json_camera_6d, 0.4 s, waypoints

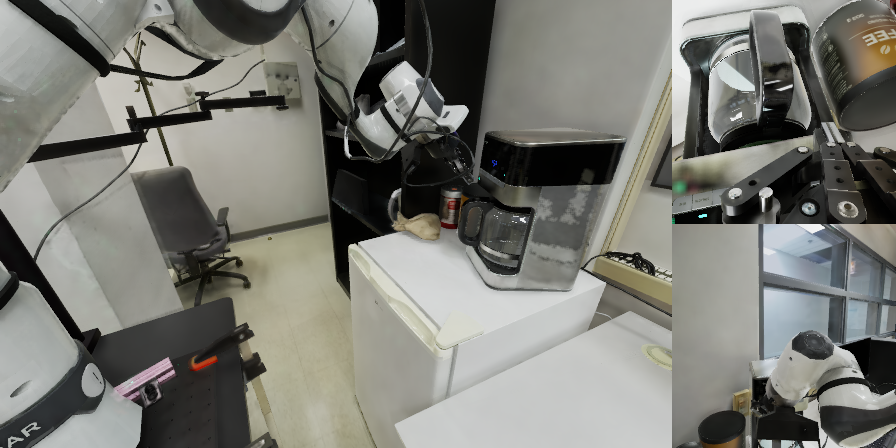R 359 -121 720, 69 63 36, 13 -60 79, 0. Camera 463, -7 -91 -42
{"arm": {"position": [0.359, -0.121, 0.720], "rotation": [-0.713, 0.501, 0.491, 0.126, -0.597, 0.792], "gripper": 0.000}}

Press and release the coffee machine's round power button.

{"arm": {"position": [0.374, -0.122, 0.720], "rotation": [-0.726, 0.495, 0.479, 0.113, -0.601, 0.791], "gripper": 0.000}}
